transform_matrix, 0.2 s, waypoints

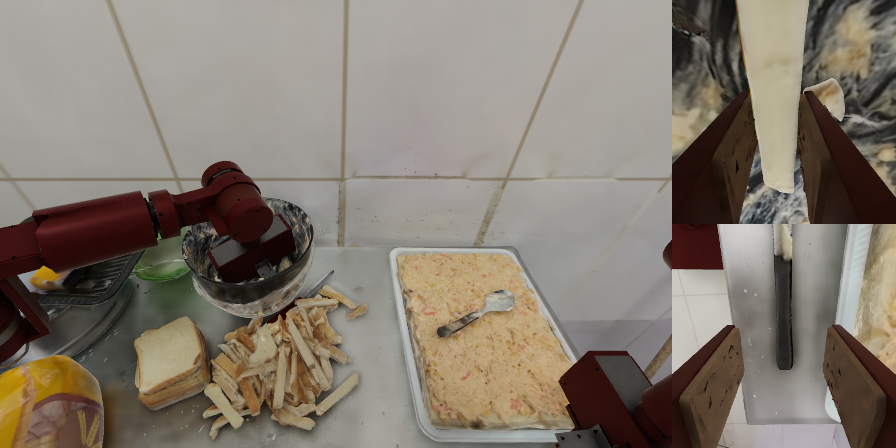R 372 -297 99, -1 1 -100, 100 1 -1, 35. L 699 142 47, 21 -3 -98, -56 82 -15, 16. Base. Camera 272 -2 570, 75 0 -66, 0 -100 0
right matrix: -0.008 1.000 -0.005 0.372 1.000 0.008 0.005 -0.297 0.005 -0.005 -1.000 0.099; gripper: 0.035
left matrix: -0.804 -0.557 0.209 0.699 -0.575 0.817 -0.033 0.142 -0.153 -0.146 -0.977 0.047; gripper: 0.016
base: 0.000 0.000 0.000

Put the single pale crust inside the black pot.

right matrix: -0.008 1.000 0.001 0.372 1.000 0.008 0.004 -0.297 0.004 0.001 -1.000 0.099; gripper: 0.034
left matrix: -0.805 -0.556 0.208 0.699 -0.574 0.818 -0.033 0.142 -0.152 -0.146 -0.978 0.045; gripper: 0.033
